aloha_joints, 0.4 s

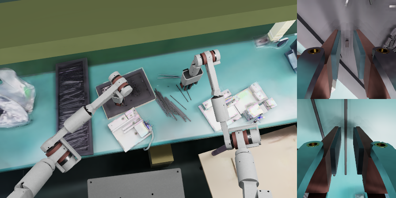R joints 146 -78 -109 -60 24 111 -5, 586 -316 17, 1 0 -100, 26 -97 0, 14. L joints -132 -108 145 -60 -25 98 -127, 549 10 18, 0 0 -100, 94 -35 0, 14. Camera 136 -65 1342, 30 -4 -95, -11 -99 1
[-2.309, -1.891, 2.536, -1.048, -0.442, 1.718, -2.213, 0.18, 2.542, -1.354, -1.894, -1.050, 0.422, 1.946, -0.086, 0.18]

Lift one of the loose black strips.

[-2.312, -1.874, 2.561, -1.057, -0.468, 1.704, -2.226, 0.18, 2.540, -1.355, -1.896, -1.043, 0.421, 1.935, -0.086, 0.18]
